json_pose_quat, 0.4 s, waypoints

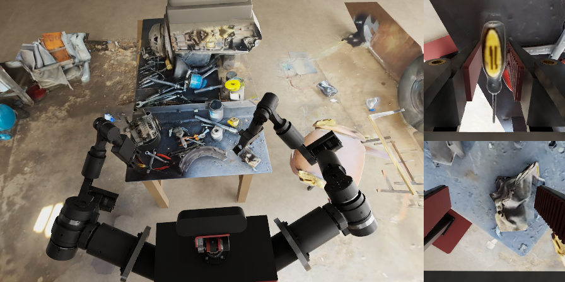R 443 -175 129, 15 9 -98, 60 -80 2, 82. L 423 352 62, -7 -20 -98, 94 -33 0, 24. Camera -162 -6 1271, 50 -1 -87, -7 -100 -2
{"right": {"position": [0.443, -0.175, 0.129], "rotation": [0.019, -0.945, -0.314, -0.087], "gripper": 0.082}, "left": {"position": [0.423, 0.352, 0.062], "rotation": [0.059, 0.811, 0.576, -0.086], "gripper": 0.024}}

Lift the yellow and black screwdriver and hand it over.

{"right": {"position": [0.438, -0.234, 0.112], "rotation": [0.010, -0.946, -0.323, -0.035], "gripper": 0.084}, "left": {"position": [0.423, 0.352, 0.063], "rotation": [0.060, 0.811, 0.575, -0.088], "gripper": 0.000}}
